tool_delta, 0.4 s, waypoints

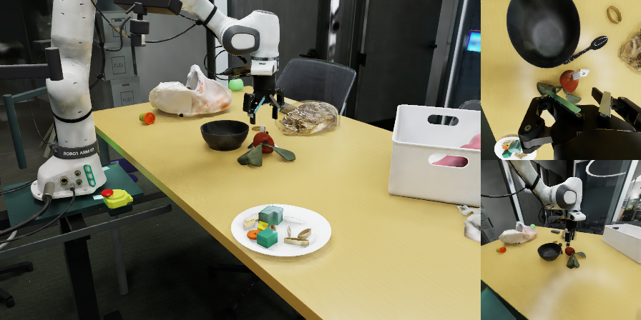R 74 431 1340, 0 100 0, 82 0 57, 84. Camera 540, 0 39 92, 100 1 0

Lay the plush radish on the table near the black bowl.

R502495571500500497500
